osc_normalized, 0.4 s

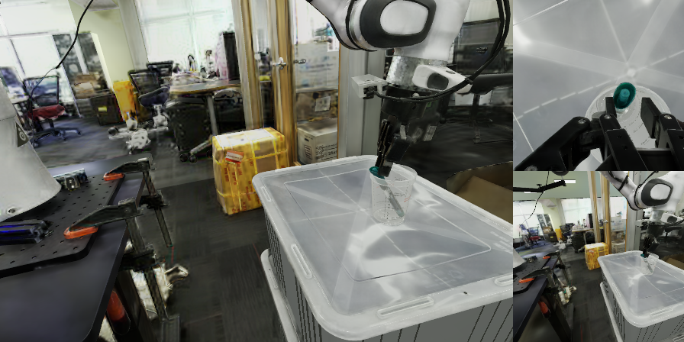R 704 -58 122, -18 10 -98, 47 89 0, 32. Camera 329 -515 371, 20 90 -40, 96 -25 -10

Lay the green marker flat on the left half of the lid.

[-0.013, 0.009, -0.082, -0.002, -0.007, 0.002, 0.30]
